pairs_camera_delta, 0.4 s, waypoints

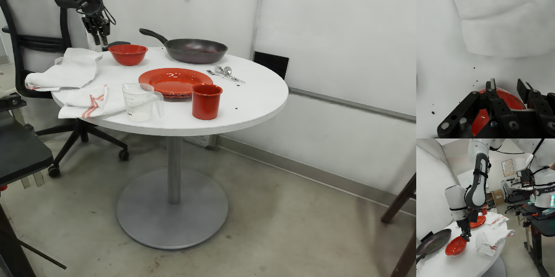R -420 -375 1052, 2 81 58, -84 -30 45, 40. Camera 357, 7 -85 -52

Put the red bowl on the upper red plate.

position x=-7 y=-62 z=+103 rotation rx=-12.6 ry=-7.4 rz=-22.9 grip=-1
